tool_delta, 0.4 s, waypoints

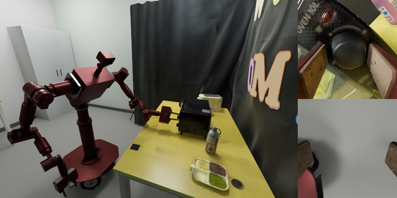R -581 960 663, 10 99 -6, -45 -1 -89, 74. L 235 501 943, 94 0 -35, -24 73 -64, 40. Base. Camera 641, 0 34 94, 100 0 0

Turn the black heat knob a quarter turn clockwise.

R500500500 L497502502500499500484
